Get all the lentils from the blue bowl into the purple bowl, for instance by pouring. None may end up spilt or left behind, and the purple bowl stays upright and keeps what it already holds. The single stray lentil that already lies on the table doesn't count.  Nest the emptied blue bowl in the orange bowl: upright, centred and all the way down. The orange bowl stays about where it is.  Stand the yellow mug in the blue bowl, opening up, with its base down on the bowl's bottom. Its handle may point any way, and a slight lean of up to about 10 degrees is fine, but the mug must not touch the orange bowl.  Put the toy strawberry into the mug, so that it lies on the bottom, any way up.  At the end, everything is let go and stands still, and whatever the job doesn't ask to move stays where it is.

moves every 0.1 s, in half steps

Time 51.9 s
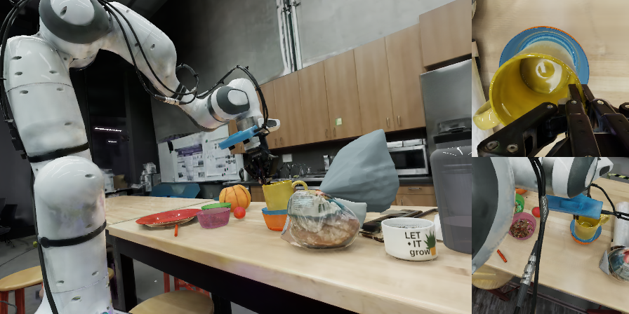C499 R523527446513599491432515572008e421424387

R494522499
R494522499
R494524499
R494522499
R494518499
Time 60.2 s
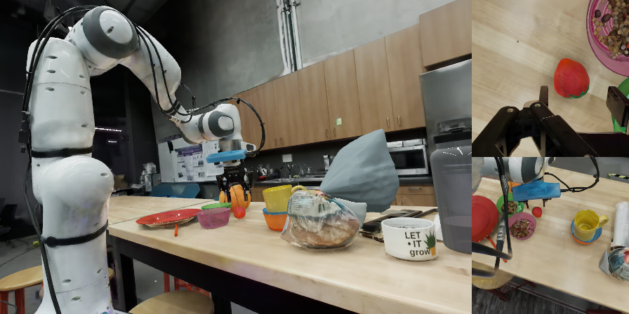C499 R499539483500600500406500535061e428426398

R503538504500496500500
R503530504
R503528504
R501526503
R501524503500496500500
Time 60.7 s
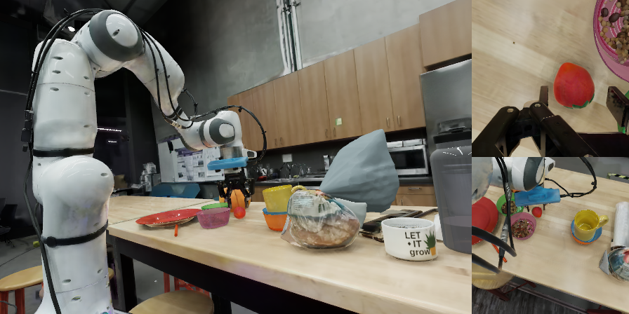C499 R498545483500600500406500534061e430427400

R503524504
R503522504
R503522504
R502516501
R502510501
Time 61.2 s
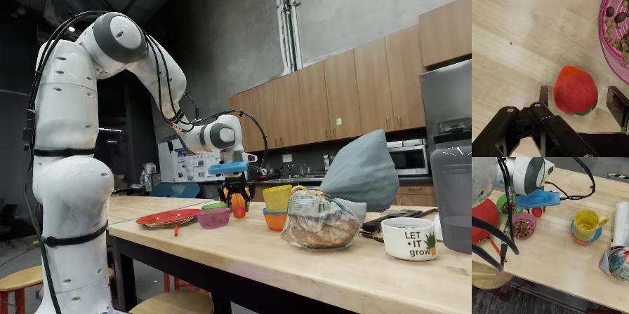C499 R498548483500600500406500533061e431427401

R502506501
R504502502
hold
hold
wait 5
R501498503500500500460
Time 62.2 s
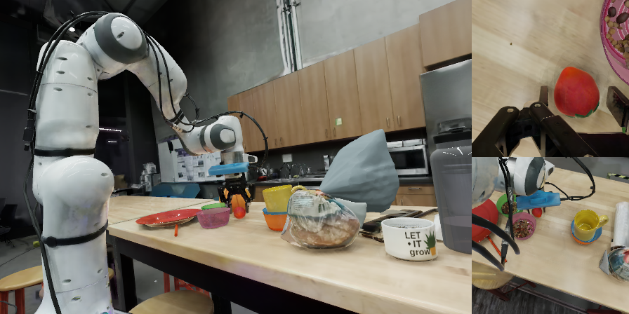C499 R499549483500600500406500533060e431428402

R501498503500500500460
R502500501498500499460
R502500501498500499460
R500502500498500499460
R501502498497500501460
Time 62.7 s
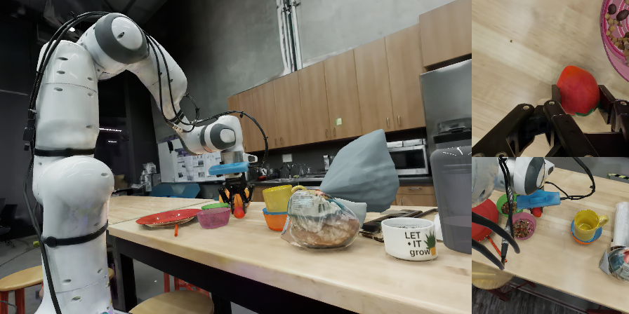C499 R499548484500600500405500533041e431428402

R499502497497500501460
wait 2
R500502496
R500502496
R500502496
R500502496
R500502496
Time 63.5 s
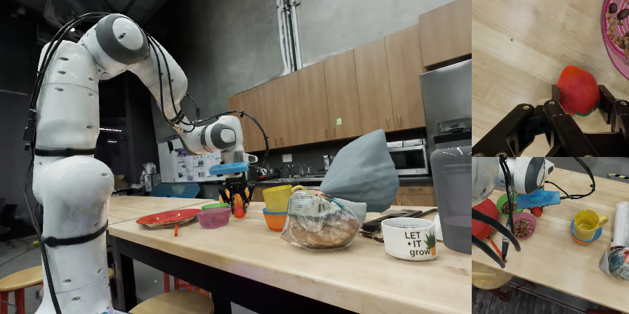C499 R499549484500600500405500532041e432428402

R498502495
R498502495
R497502496
R497502496
R497502496
R497500496
R500482496
R501462494
R514430476501500498490
R528398460
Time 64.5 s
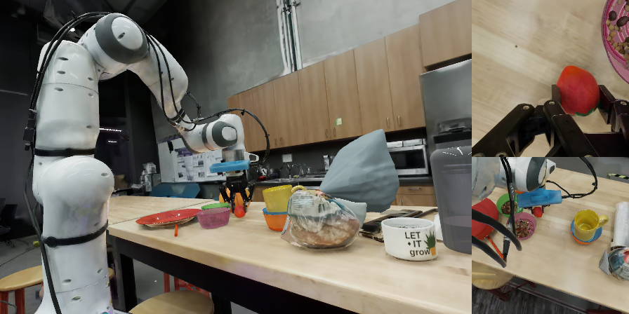C499 R500546481498600497406499533041e431427401

R544378437503498493490
R552370419504496491490
R557374410505496489490
R556378407505496489490
R554390406503494490490
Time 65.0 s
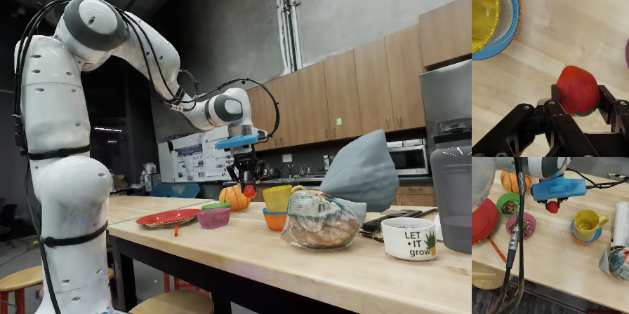C499 R511527466503600496406504535041e425425391

R554398406503494490490
R553422412503494490490
R549442421503494493490
R541458433503494493490
R526470459504494495490
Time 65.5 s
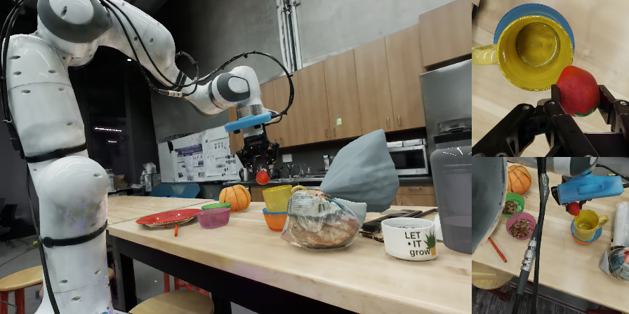C499 R521517449506600496407508535041e421424385

R520478467504494495490
R517484473504492495490
R517486473503492495490
R517486475503492495490
R515488478505494494490
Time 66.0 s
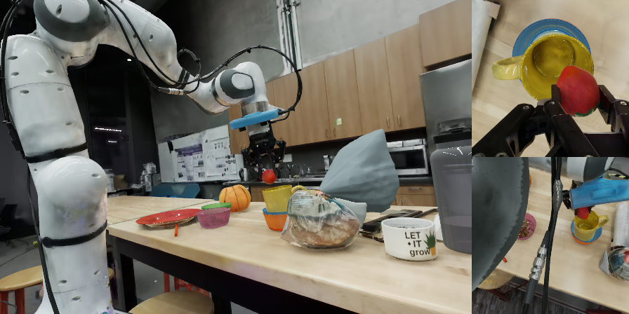C499 R525517443507600495407508535041e421424384

R512488484505494494490
R511490485505494494490
R511490487505494494490
R511490490505494494490
R511490492505494494490
